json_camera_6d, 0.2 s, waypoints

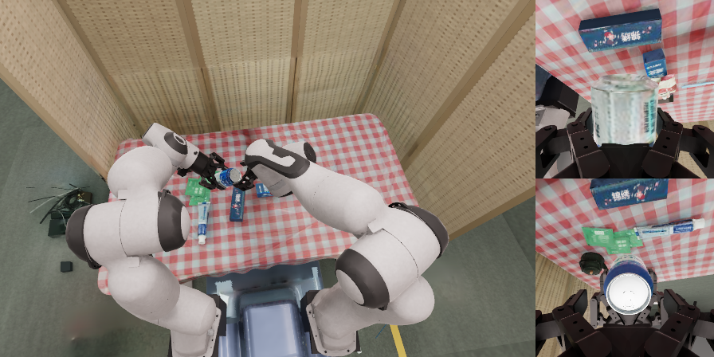R -106 -16 1072, -70 18 69, -25 85 -47, 85. L -165 3 1126, 69 48 55, 21 -85 47, 64. Camera 1202, 1 -49 -87
{"right": {"position": [-0.106, -0.016, 1.072], "rotation": [0.671, 0.496, 0.551, -0.245, 0.850, -0.466], "gripper": 0.085}, "left": {"position": [-0.165, 0.003, 1.126], "rotation": [-0.695, 0.208, 0.688, 0.214, -0.854, 0.474], "gripper": 0.064}}

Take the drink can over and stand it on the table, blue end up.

{"right": {"position": [-0.126, -0.012, 1.092], "rotation": [0.676, 0.494, 0.547, -0.245, 0.851, -0.465], "gripper": 0.085}, "left": {"position": [-0.165, 0.003, 1.126], "rotation": [-0.693, 0.206, 0.691, 0.219, -0.852, 0.475], "gripper": 0.024}}
